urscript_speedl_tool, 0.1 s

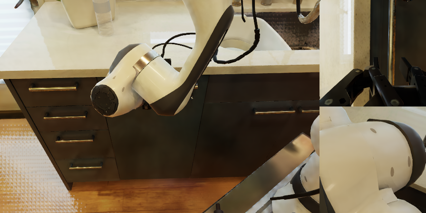R -19 514 632, 29 53 80, 3 83 -56, 39. Camera 479, 0 70 72, 100 0 0

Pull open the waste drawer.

speedl(in_tool([-0.024, 0.000, 0.074, 0.02, 0.02, 0.04]), a=5)
rq_move(143)
